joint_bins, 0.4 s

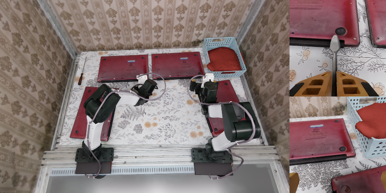R joints 5 87 23 43 9 3, 393 -294 110, 93 -8 -36, -8 -100 1, 93. L joints -44 118 63 6 -37 -34, 414 55 41, 80 8 -60, 10 -100 0, 5. Camera -181 -14 976, 49 5 -87, 1 -100 -5

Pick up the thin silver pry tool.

128 128 128 128 128 128 255 123 134 129 127 120 118 0
